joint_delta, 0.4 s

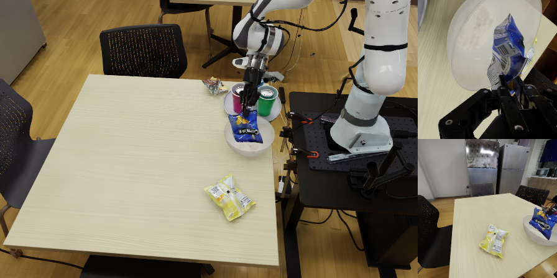R joints -8 16 -19 -144 62 123 -102, 399 -46 151, 15 69 -71, -41 70 59, 16. Camera 467 919 1077, 5 -66 -75, -100 -8 0

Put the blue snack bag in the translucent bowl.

R493556515518556522439501
